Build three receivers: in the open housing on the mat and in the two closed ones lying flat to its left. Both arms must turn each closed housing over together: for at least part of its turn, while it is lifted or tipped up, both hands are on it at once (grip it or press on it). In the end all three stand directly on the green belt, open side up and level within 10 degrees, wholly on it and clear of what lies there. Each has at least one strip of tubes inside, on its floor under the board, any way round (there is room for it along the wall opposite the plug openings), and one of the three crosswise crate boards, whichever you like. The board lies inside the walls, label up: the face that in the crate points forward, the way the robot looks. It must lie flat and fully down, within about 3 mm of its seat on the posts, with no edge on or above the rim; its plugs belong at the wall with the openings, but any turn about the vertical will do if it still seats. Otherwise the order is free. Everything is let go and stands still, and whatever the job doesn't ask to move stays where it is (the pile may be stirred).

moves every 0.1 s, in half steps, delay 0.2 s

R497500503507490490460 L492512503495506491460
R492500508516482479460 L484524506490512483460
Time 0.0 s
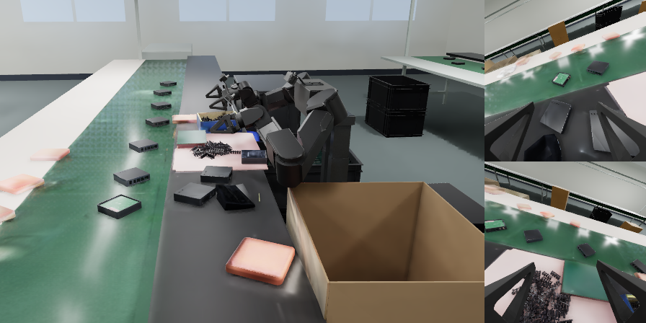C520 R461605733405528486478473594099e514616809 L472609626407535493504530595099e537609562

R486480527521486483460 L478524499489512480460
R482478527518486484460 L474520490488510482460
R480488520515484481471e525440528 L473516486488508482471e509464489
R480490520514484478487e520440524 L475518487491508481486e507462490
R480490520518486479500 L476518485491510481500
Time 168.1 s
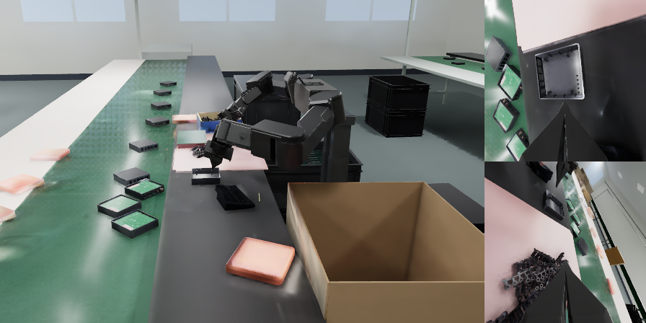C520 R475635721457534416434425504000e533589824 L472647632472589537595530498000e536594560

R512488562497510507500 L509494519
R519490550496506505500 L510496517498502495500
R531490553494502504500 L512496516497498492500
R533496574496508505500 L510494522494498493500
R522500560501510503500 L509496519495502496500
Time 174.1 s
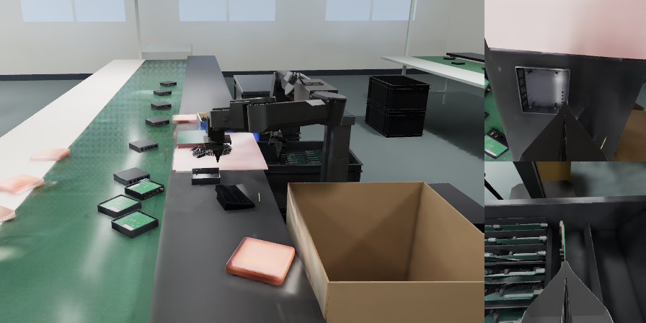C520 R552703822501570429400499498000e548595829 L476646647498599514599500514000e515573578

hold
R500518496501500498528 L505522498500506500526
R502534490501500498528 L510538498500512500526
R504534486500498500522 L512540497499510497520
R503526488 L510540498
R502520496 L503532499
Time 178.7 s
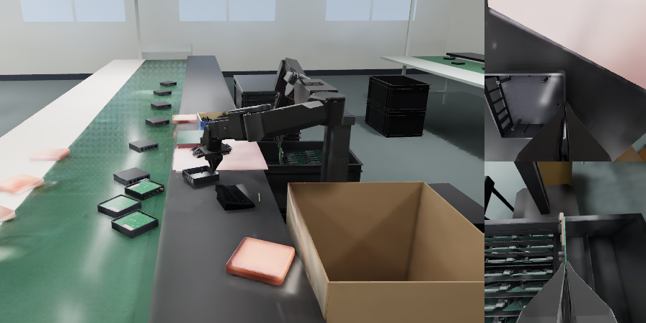C520 R552686818501571430400499498002e557577829 L470656647491599510584502555002e512580580

R501490487 L503496519503472497498
R499498487 L499496522503470499498
R499500487 L503496523503470499498
R501500487 L502496525503470499498
R501500487 L500496524503470499498
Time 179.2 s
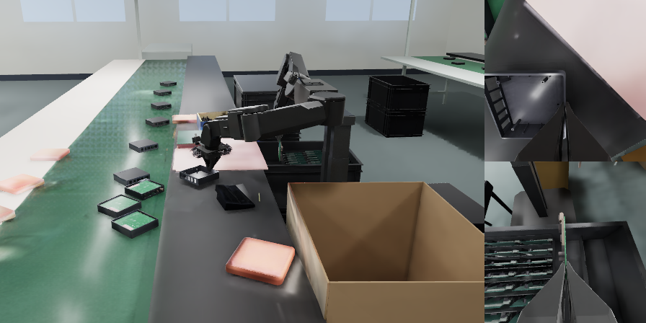C520 R553681819499572431400498500002e561571829 L467656649488599508565502576002e510581583

R500500489 L500496524503470497498
R501500494 L500496524503470497498
L497496521503470499498
L495496522503470499498
L494496519503468499498
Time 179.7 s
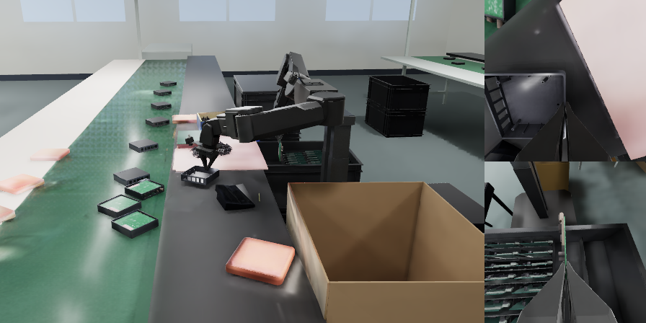C520 R553681817499571430400498500002e561571829 L464655652486599504537501593002e505583588

L491496520503466499498
L488498517503466499498
L486498516503466499498
L491504511503476499498
L493510510503486499498
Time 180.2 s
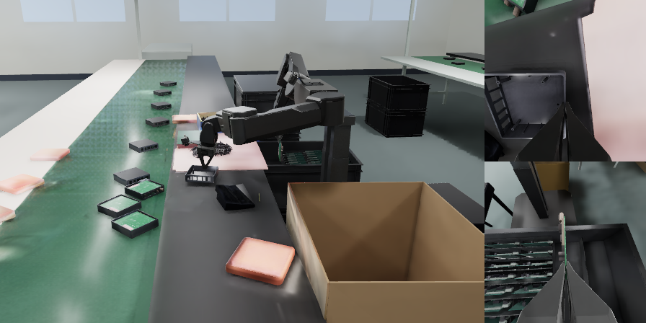C520 R553681817499571430400498500002e561571829 L462655655485599500506501600002e501587593

L498514504501488498498
L498514504501490498498
L499512508501490498498
L498506505503494499498
L501502507
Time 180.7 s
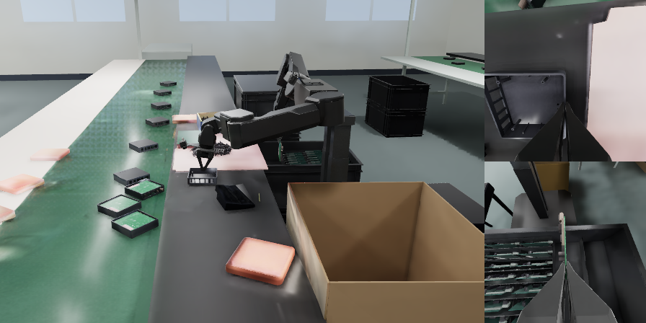C520 R553681817499571430400498500002e561571829 L460659656485599498495501600002e499591596

hold
hold
hold
L503498499501498498530
L501498498501498498530
L500498500500500500523
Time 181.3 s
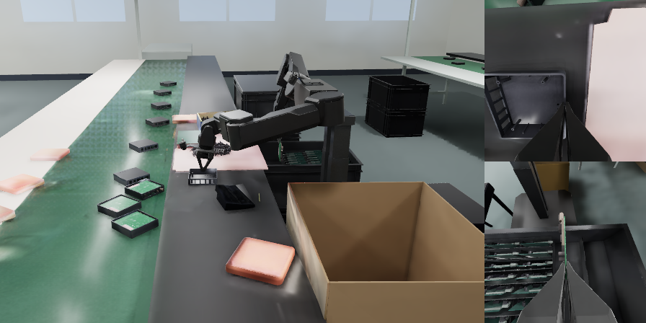C520 R553681817499571430400498500002e561571829 L460659656485599499495500600008e499592597

L498498499500500500505
hold
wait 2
R497478492499504506499 L499468497
R493456486499510513499 L500436500
R495440482498514514499 L490424513500516504500
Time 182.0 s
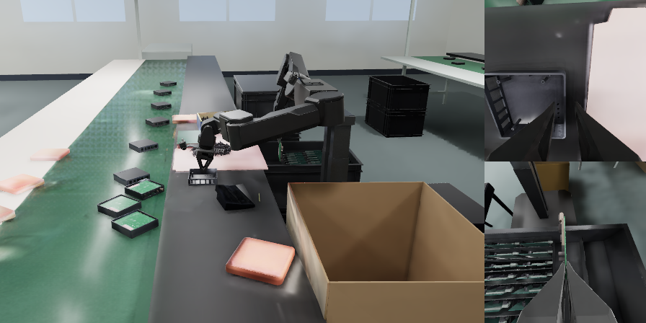C520 R552681816499571429400497499002e562569828 L461659657488599499495500600031e499590597

R497436492501516513499 L490434526500532504500
R496442485499516513499 L498470530498536504500
R496446479498514514499 L498492530498538504500
R498448479498516514499 L498500534499540502500
R499450482499516513499 L494496534498540504500
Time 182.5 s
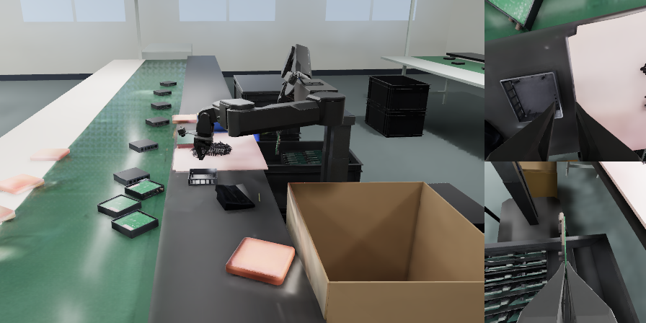C520 R550668811482568429402485511002e569560825 L459647662487599504517498598031e499581598

R497450481501516513499 L486494531498538505500
R496450481500516515499 L486494531498536504500
R498450479498516514499 L488496532498536504500
R498452479498516514499 L486496531498538504500
R496450479498514514499 L486496531498538504500
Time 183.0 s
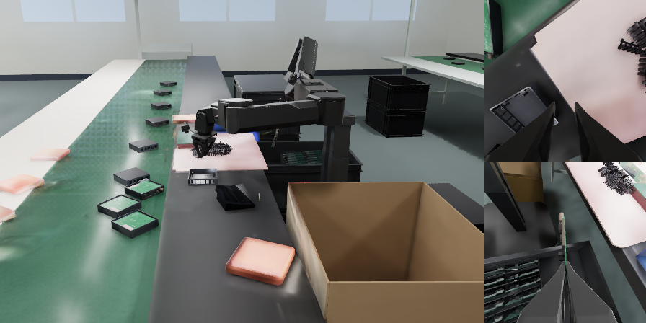C520 R548656806465564431406473523002e578550821 L459648671489599510551497586031e498579601

R496450481498514514499 L484496530498536505500
R493452482498516514499 L484496530498536505500
R494452480498516514499 L486496531498536504500
R493454477497514516499 L484496530498536504500e490482533
R490454478497514516499 L484498530498536505500e489482535
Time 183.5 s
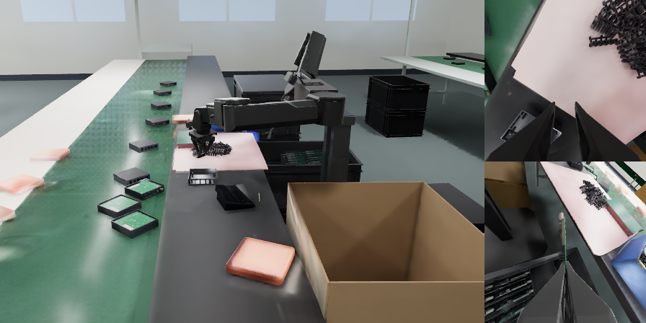C520 R545645801450557435413463533002e586543815 L458648679493599514578497563031e496579606

R486456476497512516499 L483496529498536505500
R486456476497510516499 L484496530498536504500
R482456477496510518499 L483498529498534504500
R480458476497510521499 L484502532498536504500
R478458475497510521499 L485504533498536504500
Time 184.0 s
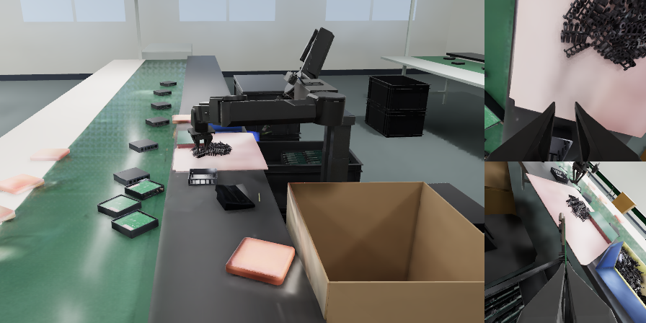C520 R542635795438547438422453542002e594539810 L456648687497599517595497532031e493578613

R476458474496510520499 L485504533498536504500
R487474485500506511499 L486504531499536502500
R498488495 L485506533499534502500
R500494504 L485510533499534502500
R500494504 L489510535499534502500
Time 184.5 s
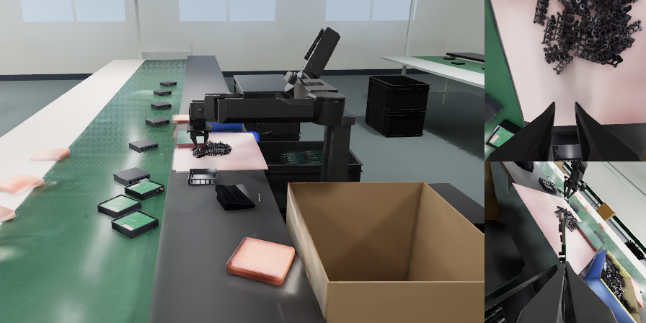C520 R538629790430539440430445546002e599538807 L455647695502599517600499497031e491578623

R500494504 L490510522499518502500
R500494504 L491506520500516500500
R500494504 L494506519500524500500
R499496502 L490508526501522503500
L496506520500512500500
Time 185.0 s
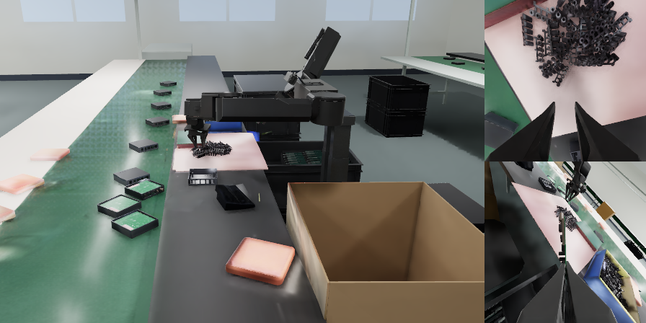C520 R538629791429539441431445546002e600538807 L453648700505599516596499473031e489579632

L497506512500508500500
L497506512500514500500
L499508517500518500500
L498506523500516500500
L498506519500512500500
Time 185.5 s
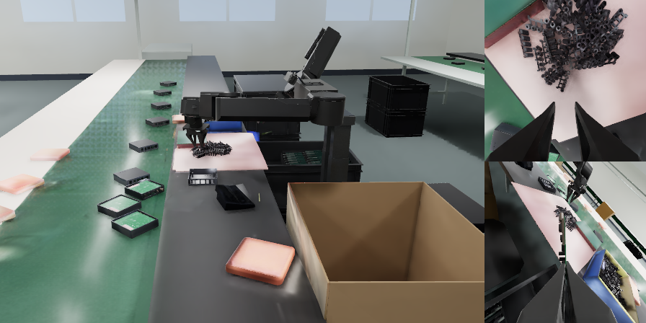C520 R538629791429539441431444546002e600538806 L452648704507598516592500460031e488580639

L498506510
L498506504
L500506500
L502506501
L503506503
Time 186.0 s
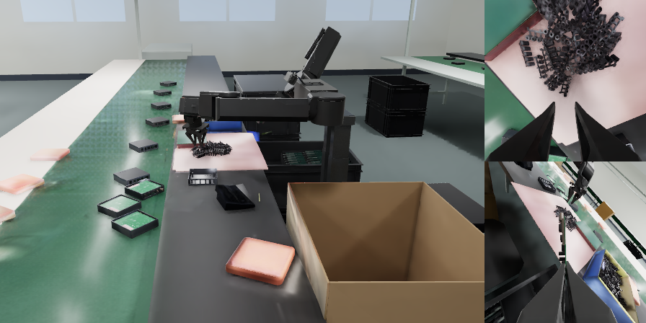C520 R538629791429539441431444546002e600538806 L452648706508598516590500456031e488581643

L504506502
L503506503
L503504503
L503502503
hold
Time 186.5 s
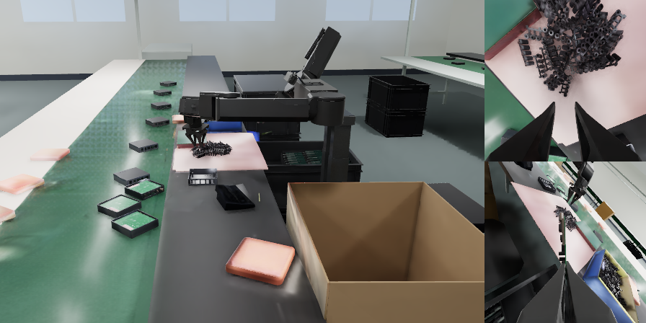C520 R538628791429539441431444546002e600538806 L452649706508598515590499456031e488581643

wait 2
L500506500497506503493
L501512498493514506493
L505514504494516504495
L503514503494514504500
L499512502494512504500
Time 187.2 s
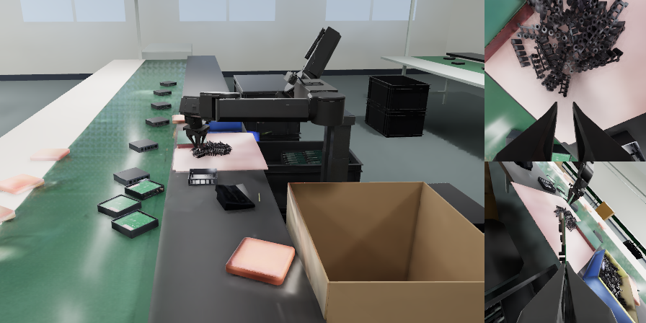C520 R538628791429539441431444546002e600538806 L453651706506599510585500448024e488583645

L500512500494512504500
L499514502494512504500
L503514503495512502500
L501514503497506501500
L501514503
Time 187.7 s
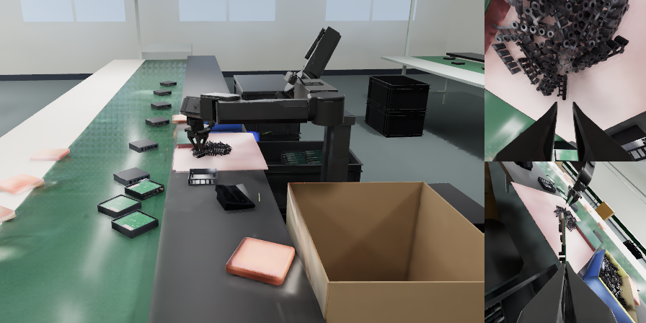C520 R538628791429539441431444546002e600538806 L453654705503600503578500437024e488585648

L498516499500502500500e501498507
L499516497e501494507
L498512495
L498508499
L498510499
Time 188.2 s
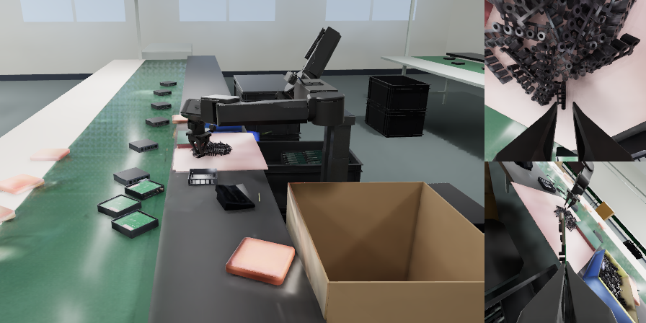C520 R538628791429539441431444546002e600538806 L453658706503600503577500436024e488587649

L500516500
L502512501e501496507
Le501490507
L495498491494502504500
L500500500500500500500
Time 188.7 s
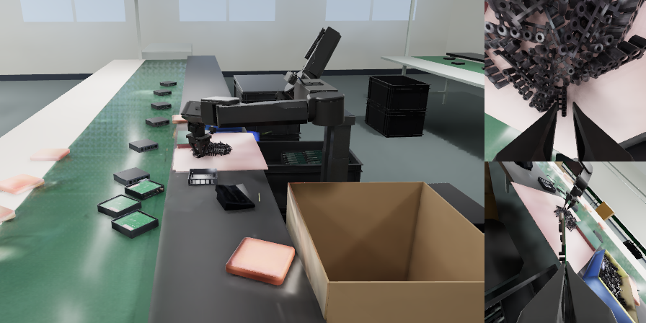C520 R538628791429539441431444546002e600538806 L454662707505600505577499436024e488589650

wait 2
L499498497
L499498497
L497496497499500502476
L497496497497500501476
L500498496498500499490
hold
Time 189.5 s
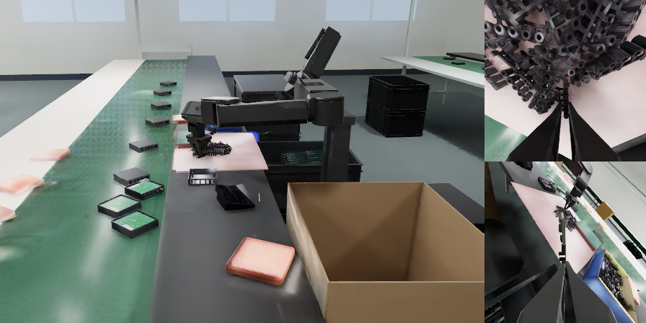C520 R538628791429539441431444546002e600538806 L454662706504600504577500436000e488588650

L499496502
L499496502
L499494487
L501492474
L501468468e501456472
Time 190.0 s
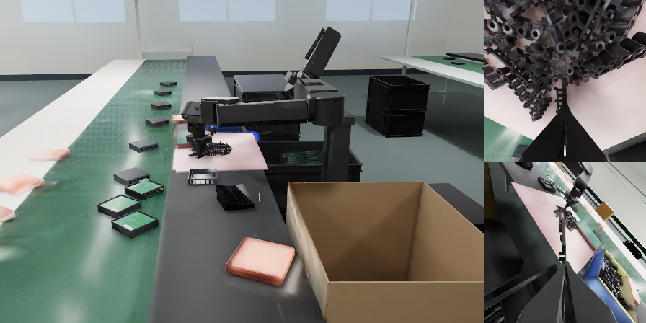C520 R538628791429539441431444546002e600538806 L454662706505600504577499436000e488586649

L500442470e504432476
L497424472495494506500
L504430476498484504500
L504466456494476504500
L504488451495468502500
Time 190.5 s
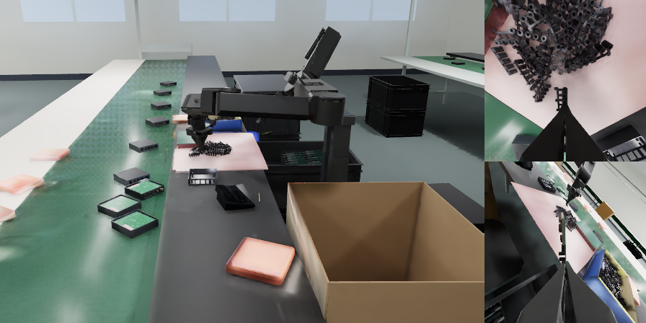C520 R538628791429539441431444546002e600538806 L455649703505600506581500442003e489576645

L511502450496466500495
L512502457496466498495
L516498459498468499495
L512498459497466501495e506498437
L518496460499466497495e506504433
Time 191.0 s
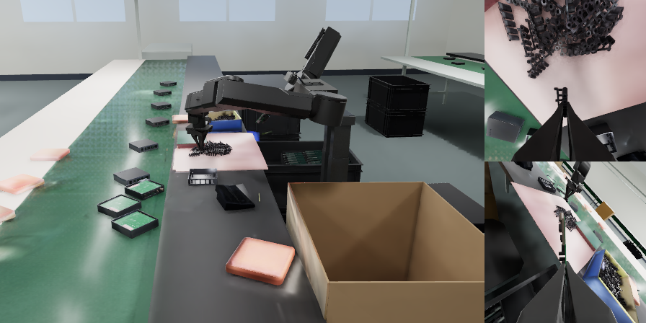C520 R538628791429539441431444546002e600538806 L455648694501600506596501473006e491567636

L518498469504466495495
L523508469502466496495
L523506469501466498495
L523502464499468497495
L517496462499466497495e512504448
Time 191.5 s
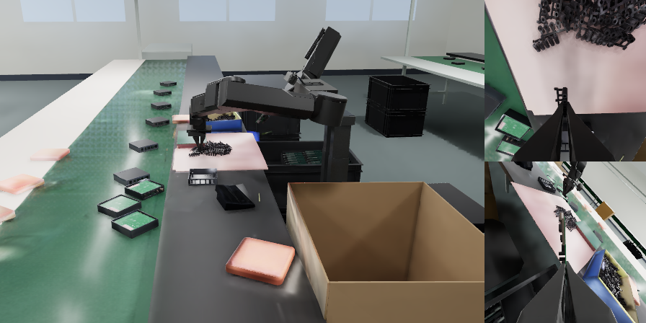C520 R538628791429539441431444546002e600538806 L456648687499600506600501507006e493566624

L514494464500466500495e512506448
L517496471505466498495
L524504471502466496495
L522502470501466498495
R482496477500494511499 L519500471501470498495
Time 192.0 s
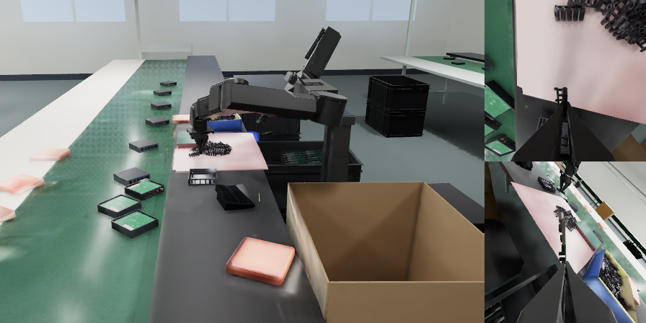C520 R538628791429539441431444546002e600538807 L457647678496600504591502541006e495566615

R465492451499488522499 L516498474501474498495
R463492435497484523499 L512494479503478499495
R462496428495482522499 L510492478502478501495
R462496428497482523499 L509492475500476500495
R463496431495482522499 L510492478500478500495
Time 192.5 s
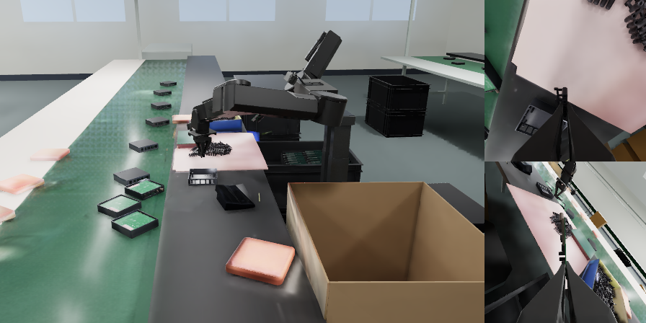C520 R530626783427529438438433541002e601544810 L459648672496600503577501563006e497566610

R466498428496482520499 L509494480502478501495
R465498430497484521499 L511494476502478501495
R465496425497484521499 L511494476502478501495
R466498424498484519499 L510492478502476501495
R466498424498482519499 L509492480502476501495
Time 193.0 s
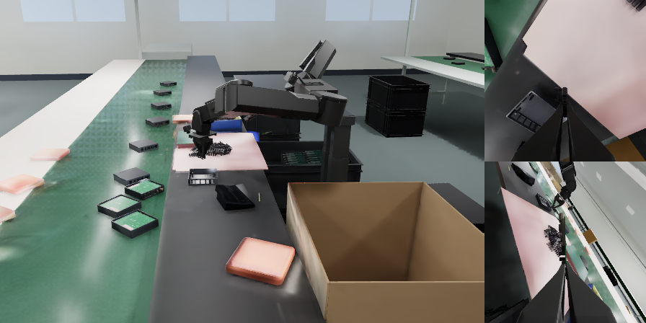C520 R520624768430515430449421534002e596556819 L459648667496600502561501579006e499565607

R466498424499482522499 L508490482502478501495e509508475
R482500448499488513499 L508490488502488501495e507508479
R483502449498488510499 L509496491503488499495
R474502445502490514499 L512504483501480498495
R466500424501484518499 L513504480503476499495
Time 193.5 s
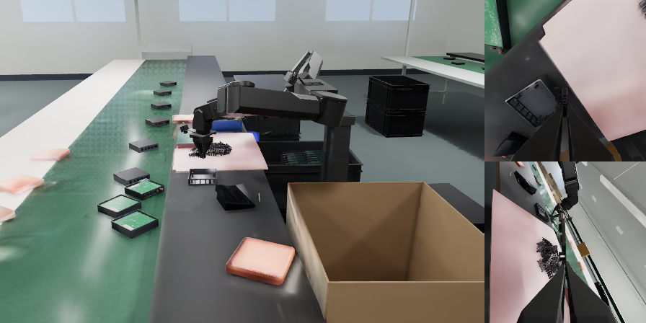C520 R512623755434506425460413528002e583569827 L459646663494600501546502589006e500566603

R482500442500486511499 L513506486503488499495
R483502449500488509499 L515506487502488496495
R474504445505492513499 L514506484502480496495
R468502424503486519499 L513504482503476499495e505530474
R482502448501488512499 L512506488503486499495e504530476
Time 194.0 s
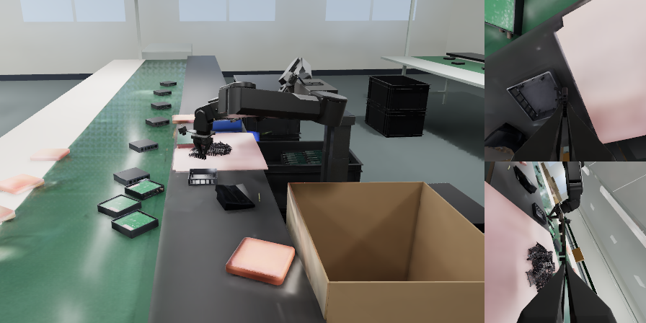C520 R504623742439501421470407523002e569578830 L460645659493600499528502596006e501567601

R480506456505492509499 L513508490503488497495
R466508452510496513499 L514504484501480498495
R466502433508490517499 L512502483503478499495
R476502450505490513499 L512506488503488497495
R482504468505496509499 L511506490503490497495e504528480
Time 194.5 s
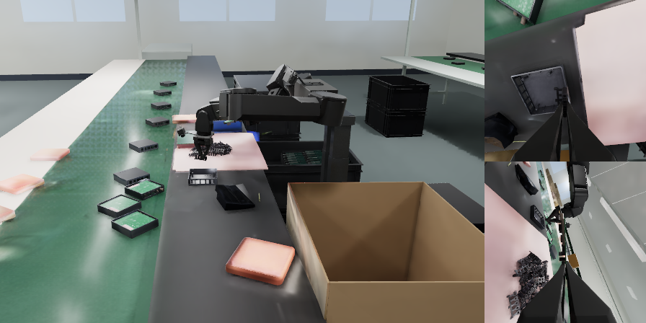C520 R498623730443498418477404518002e552585830 L461645655493600498512502599006e501570599

R477508472507500510499 L511504490503488499495e504528482
R481504463505494509499 L509506491503490499495
R484504467505494509499 L510504491501492498495
R485502480505498509499 L510504493503492499495
R488504482504498506499 L509504495503494499495
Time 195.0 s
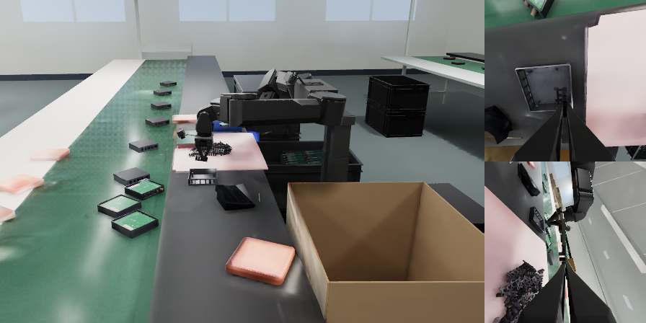C520 R494623721446498416483402514002e539591826 L461645653493600498501502600006e502573596

R488504482502498505499 L511506494
R488504482502498505499 L510506493501496498495
R488504482504498506499 L510506493501494498495
R489502484504498506499 L510506493503496497495e504520486
R491502490 L509506495e504518486
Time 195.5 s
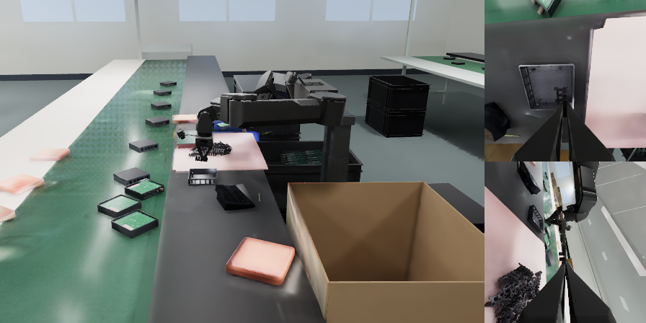C520 R492624717446498416485402512002e535592825 L461645652493600497496502600006e502574596

R494502493 L504506495
R495504496 L506504496
R495502496 L505502498
R495502496 L505504498
R495502496 L505504498
R497502497 L505504498
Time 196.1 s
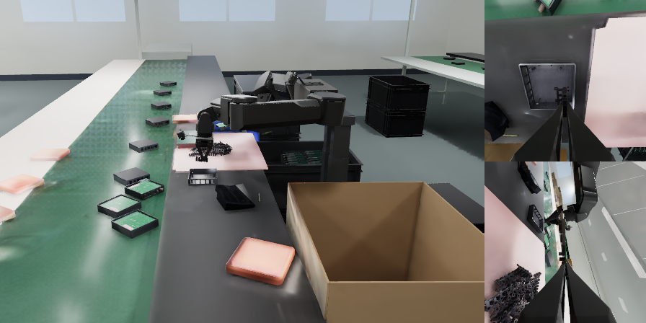C520 R491624717446498416486402511002e533593824 L462645652493600499495501600006e502576595

hold
hold
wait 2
L502524501
L501542503
L505546502
